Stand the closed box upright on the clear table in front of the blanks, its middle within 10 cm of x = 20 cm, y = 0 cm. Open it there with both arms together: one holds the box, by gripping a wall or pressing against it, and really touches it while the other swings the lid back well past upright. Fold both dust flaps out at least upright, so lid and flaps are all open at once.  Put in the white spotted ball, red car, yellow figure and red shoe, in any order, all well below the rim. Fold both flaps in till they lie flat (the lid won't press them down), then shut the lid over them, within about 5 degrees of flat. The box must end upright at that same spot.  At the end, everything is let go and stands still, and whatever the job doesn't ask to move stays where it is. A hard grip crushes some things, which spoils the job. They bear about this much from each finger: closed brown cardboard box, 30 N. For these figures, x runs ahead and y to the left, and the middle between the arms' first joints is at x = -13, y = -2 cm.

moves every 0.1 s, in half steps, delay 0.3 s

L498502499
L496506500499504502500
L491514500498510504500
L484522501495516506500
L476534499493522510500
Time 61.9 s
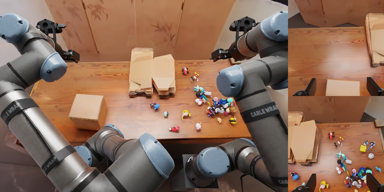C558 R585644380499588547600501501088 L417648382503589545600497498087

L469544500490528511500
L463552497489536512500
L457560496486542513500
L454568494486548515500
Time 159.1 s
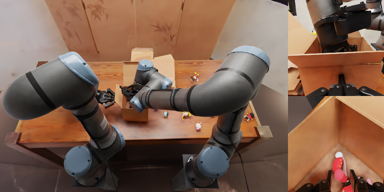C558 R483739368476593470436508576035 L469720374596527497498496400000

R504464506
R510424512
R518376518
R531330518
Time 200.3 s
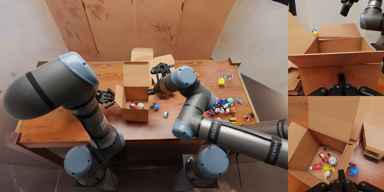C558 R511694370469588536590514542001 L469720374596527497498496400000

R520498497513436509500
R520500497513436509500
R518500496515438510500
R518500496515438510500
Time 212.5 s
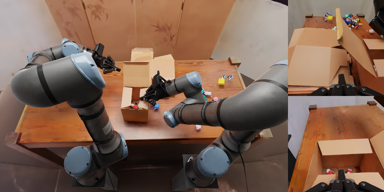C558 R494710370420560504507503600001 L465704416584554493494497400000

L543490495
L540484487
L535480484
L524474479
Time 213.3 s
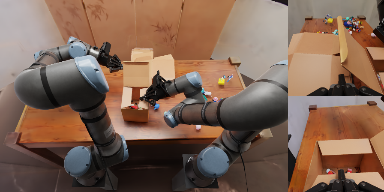C558 R494710370420560504507503600001 L474702416584554493494497400000

L498464470
L498466465
L498468463
L498470463
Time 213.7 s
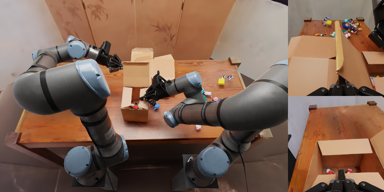C558 R494710370420560504507503600001 L475697413584554493494497400000

L498472461
L496474460
L496476460
L497478458
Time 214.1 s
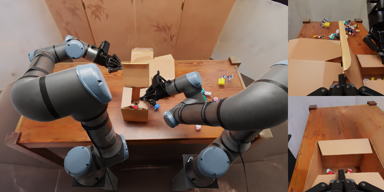C558 R494710370420560504507503600001 L475694409584554493494497400000

L498480456
L499484454
L497486453
L498488452
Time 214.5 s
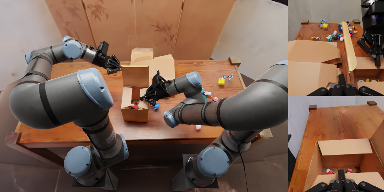C558 R494710370420560504507503600001 L474691404584554493494497400000

L497490453
L498494452
L498496452
L498498452
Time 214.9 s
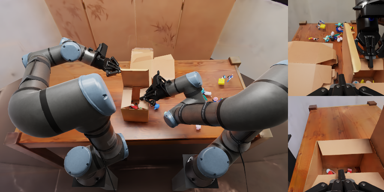C558 R494710370420560504507503600001 L474689399584554493494497400000

L498502452
L498504452
L499506453
R510496498 L499510453
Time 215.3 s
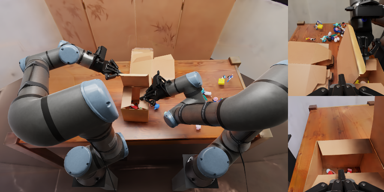C558 R494710370420560504507503600001 L473688393584554493494497400000

R519488498 L499512453
R528480498 L499514454
R536478500 L498518456
R539478498 L499520457
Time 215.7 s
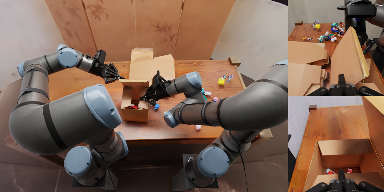C558 R495710370420560503507504600001 L473689387584554493494497400000

R541482498 L499522457
R544484498 L500524460
R547486497 L500528460
R548488498 L499528462
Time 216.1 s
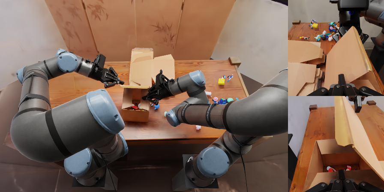C558 R498708370421561503507504600001 L473691382584554493494497400000

R548488498 L500532464
R548488498 L499534466
R546488499 L500536469
R546484499 L501538471
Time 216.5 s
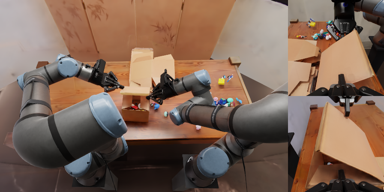C558 R504706370421561503507504600001 L473694377584554493494497400000

R546482499 L500540473
R544480498 L501540476
R538478499500500500540 L500542478
R531476500500500500540 L501544480
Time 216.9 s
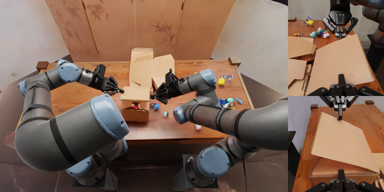C558 R510705369421561503507504600001 L473698374584554493494497400000

R527476500502500501540 L500544482
R524472501502500501540 L501542485
R524468501502500501540 L502542487
R524464501502500501540 L501536489
